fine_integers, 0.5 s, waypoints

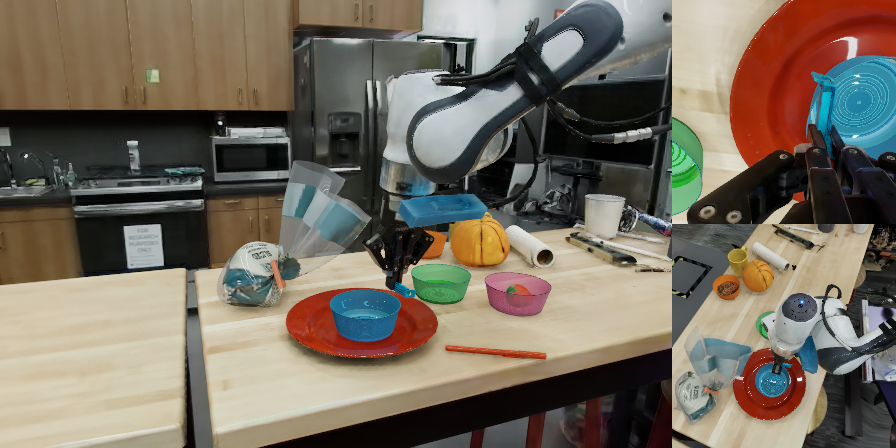R 474 138 87, 14 0 -99, 15 99 2, 8. Camera -63 645 373, 79 -57 -24, -59 -81 -1
47354,13842,8697,2254,29900,215,782

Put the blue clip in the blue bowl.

49746,18511,6462,5432,29574,-415,26
